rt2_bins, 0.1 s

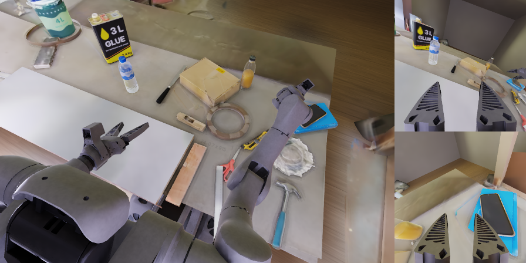R 806 -315 99, 74 -14 -65, -43 -86 -30, 83. L 354 253 143, 93 -1 -36, 12 -93 34, 119. Camera 1 -173 836, 51 21 -83, 40 -92 1

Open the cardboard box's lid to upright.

0 129 140 126 136 126 132 101 128 128 128 128 128 128 2
